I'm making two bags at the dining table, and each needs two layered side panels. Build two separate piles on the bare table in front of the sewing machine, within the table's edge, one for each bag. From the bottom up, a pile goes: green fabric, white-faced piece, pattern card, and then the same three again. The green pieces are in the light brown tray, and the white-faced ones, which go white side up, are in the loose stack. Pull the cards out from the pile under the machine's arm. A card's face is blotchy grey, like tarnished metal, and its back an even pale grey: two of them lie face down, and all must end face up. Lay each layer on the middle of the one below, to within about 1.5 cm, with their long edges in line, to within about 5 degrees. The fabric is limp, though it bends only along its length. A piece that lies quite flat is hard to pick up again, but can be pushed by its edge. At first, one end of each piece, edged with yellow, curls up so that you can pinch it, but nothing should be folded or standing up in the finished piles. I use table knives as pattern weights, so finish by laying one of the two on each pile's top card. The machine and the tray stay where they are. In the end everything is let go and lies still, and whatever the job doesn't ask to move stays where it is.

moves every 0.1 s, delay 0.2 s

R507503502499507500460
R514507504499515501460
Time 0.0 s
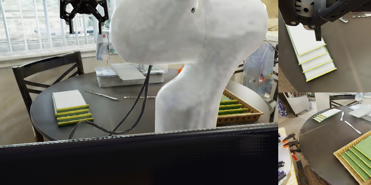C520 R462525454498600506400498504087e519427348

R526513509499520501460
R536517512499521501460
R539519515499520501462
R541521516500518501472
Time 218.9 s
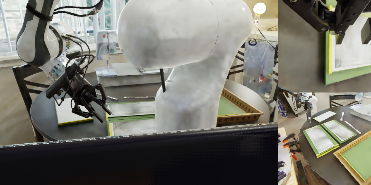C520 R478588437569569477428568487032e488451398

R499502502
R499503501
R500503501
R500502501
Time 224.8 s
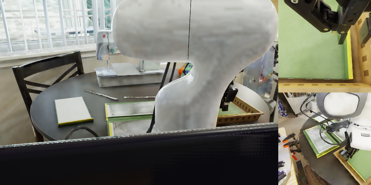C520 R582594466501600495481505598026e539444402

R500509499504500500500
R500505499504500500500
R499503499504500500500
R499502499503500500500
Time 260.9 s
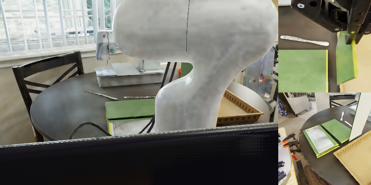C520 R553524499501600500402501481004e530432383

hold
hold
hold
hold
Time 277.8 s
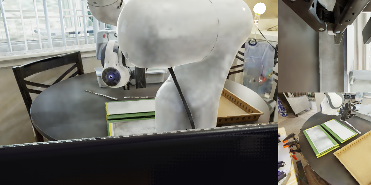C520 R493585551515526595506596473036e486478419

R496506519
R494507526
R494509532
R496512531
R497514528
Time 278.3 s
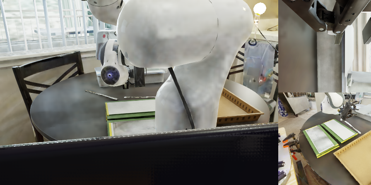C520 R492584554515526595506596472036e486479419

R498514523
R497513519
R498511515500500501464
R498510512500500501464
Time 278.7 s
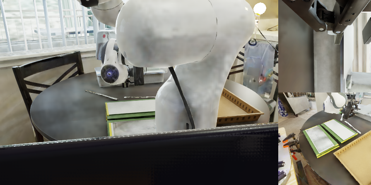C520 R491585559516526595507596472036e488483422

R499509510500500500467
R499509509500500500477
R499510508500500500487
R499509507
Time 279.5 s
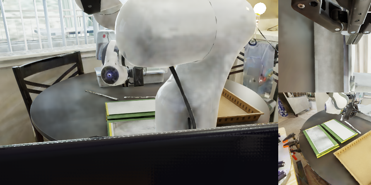C520 R491587562516526595506596473003e489487423

R500501498
R500501497
R500482498503500501497
R499463499506500501497
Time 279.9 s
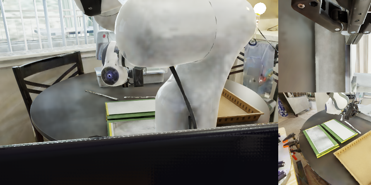C520 R491587563516526595506596473003e489488424

R500443497509500502497
R501425494512500503497
R505434476511500502497
R509450459509499502498
R511466444507499502498
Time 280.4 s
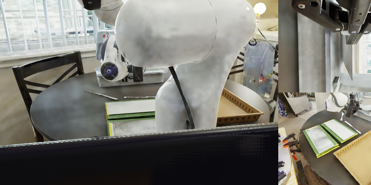C520 R490578564516521596505597477002e489483422

R509476451506499502498
R510479448505500503498
R510478447505499503498
R512477443506499503498
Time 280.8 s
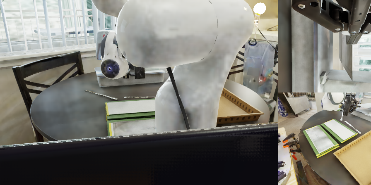C520 R492573555516519597506598480001e488473417

R511476452506499503498
R511475451505499503498
R511475449505499503498
R512475444506499503498e500463467
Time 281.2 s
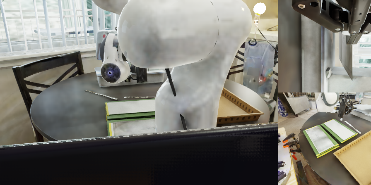C520 R495573543516519597506598480001e488466412

R510476453506498503498e500468471
R509476451506498504498
R510476450506498504498
R512476445506498504498
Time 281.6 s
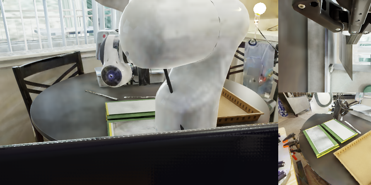C520 R497572531517519597507598479001e487459407

R510476454506498504498
R510476452505498504498
R511476451505498504498
R512476446506498504498
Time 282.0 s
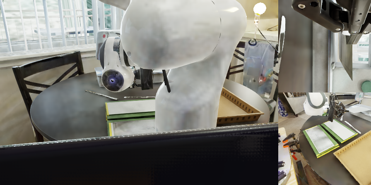C520 R500572519517519597507598480001e488455403

R510476454506498505498
R508474452506500505498
R506472451506502505498
R506471448506504505498
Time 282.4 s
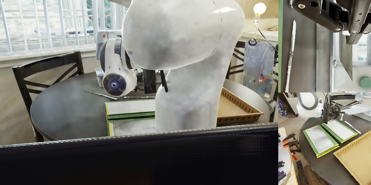C520 R502572507517519597507598479001e489450398

R498464453507511506498
R490458461507518506498
R482452471507523505498
R477450478507524505498
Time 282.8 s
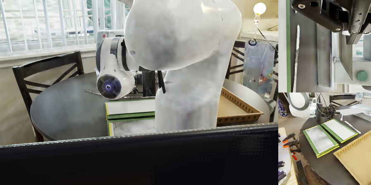C520 R502569496524519595503598480001e490445392

R478451486506525504498
R481453492506526503498
R483455495506527502498
R484457495506528502498
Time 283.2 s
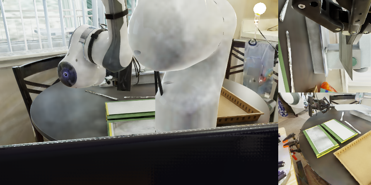C520 R493559490546519587493598482001e490441385

R484458493506528501498
R484460492506529500498
R484463491506529499498
R483465491506529499498
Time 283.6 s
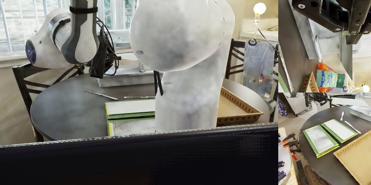C520 R485549489566521572484598486001e488441383

R491475493505522497498
R499483495505514496498
R507489495505509495498
R512490493505506494498
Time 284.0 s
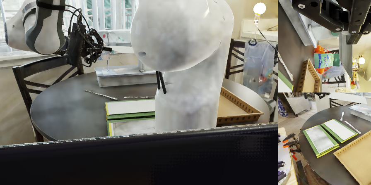C520 R477541488580524555477597491001e483445384

R513489492505505495498
R513487492505505495498
R510488493504504496498
R507491495504503498498
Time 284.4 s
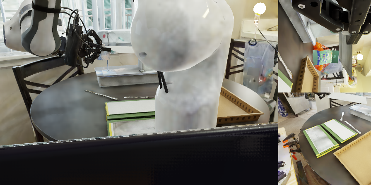C520 R477541488582522553479598492001e481447385

R504495497503502499498
R502497498
hold
hold
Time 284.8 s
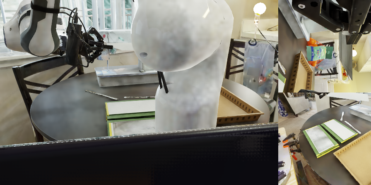C520 R479539487584518550482598495001e481447385

hold
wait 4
R500501500480495488498
R500501500460491476498
R500501500446488468498
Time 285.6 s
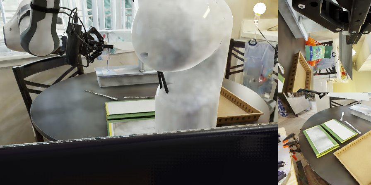C520 R479539487585517550483598495001e480447385

R500500500456490474498
R500500501452489472498
R500500501446488468498
R501499501440487464498
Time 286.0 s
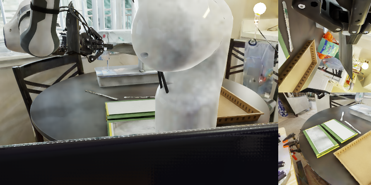C520 R479539486585517550510588454001e480447385

R501498502454489472498
R500497502451489471498
R500496503446487467498
R499495503440486463498
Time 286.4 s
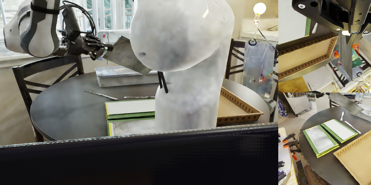C520 R480540486585518550537547420001e481447386

R499495504454488472498
R499494504451488471498
R499494505446486467498
R498493505440485464498
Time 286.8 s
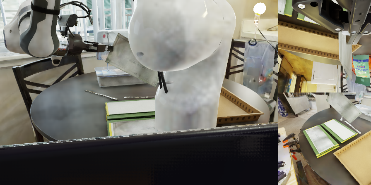C520 R480540485585518549552488415001e481447386

R498493505454488472498
R498493504451488471498
R498493505446486467498
R496507505455487475498
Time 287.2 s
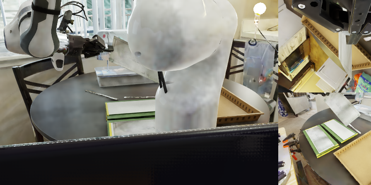C520 R480540485585518549548434442001e482447387

R494522504467490484498
R493532504478492492498
R492544505483493497498
R491550505485494499498
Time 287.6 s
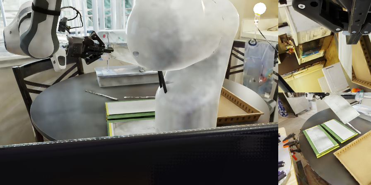C520 R479543485585519550533408478001e482448388

R491549506486495501498
R491538506488496501498
R491532506489497502498
R490528506490497502498
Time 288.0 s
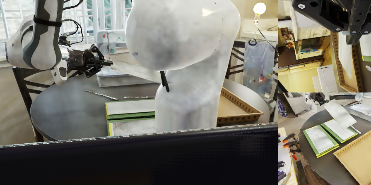C520 R478555485583523551531405491001e479452391

R491526505491497503498
R491524505492498503498
R493521504492498502498
R493519504493498502498
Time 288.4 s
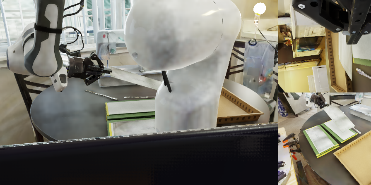C520 R477562485582526551531405497001e477455394

R493517504493498502498
R493516504493498503498
R493516504493498503498
R494515504493498503498
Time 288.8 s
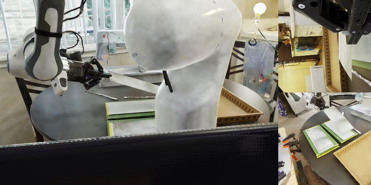C520 R477567485582527551531405501001e476457395

R494512504494499502498
R495510504495499502498
R494508504496499502498
R495506504496499502498
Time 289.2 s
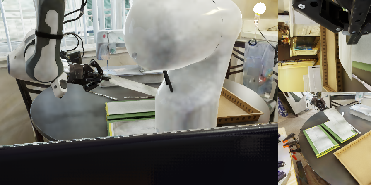C520 R476569485581528551531405503001e476458396

R495506503496499502498
R495505503496499502498
R496505503496499502498
R498503503497499502498
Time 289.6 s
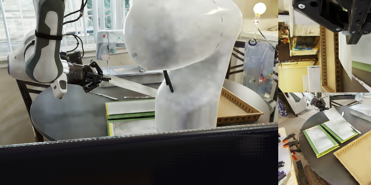C520 R476570485581529551532405504001e476459396

R499502501
hold
hold
R500498499
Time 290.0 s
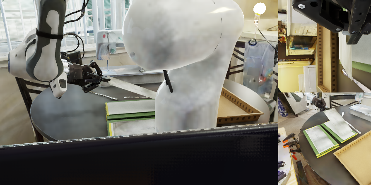C520 R475571486580532550533406507001e477459397

hold
R501498499
R501498499
R501498499
R501498499
R501498499
R509504499
R517510498501498500498
R516523498500498502498
R511533500501499505498
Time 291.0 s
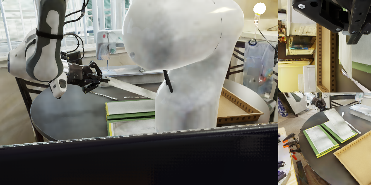C520 R475572486580533550533406508001e477459398

R503537501501499509498
R496541502500499512498
R496540502500500515530
R498538502499500517530
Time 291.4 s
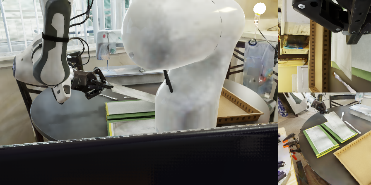C520 R478579485578537550538408510002e478459399

R502533502499501518528
R505526502499501517518
R505519502499501517509
R504513500499500517500
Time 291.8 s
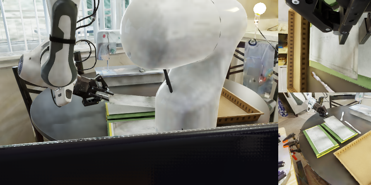C520 R476589485571551549552415513027e480460401

R502507498499500517500
R499503496499500518500
R492500494500500513500
R486498492501501508500
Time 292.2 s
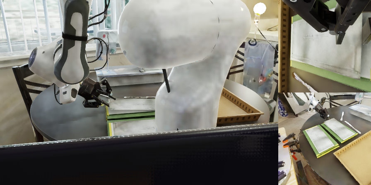C520 R477594486562563547565426515032e484458403

R487499492501501504500
R484490492
R485480492
R490480495
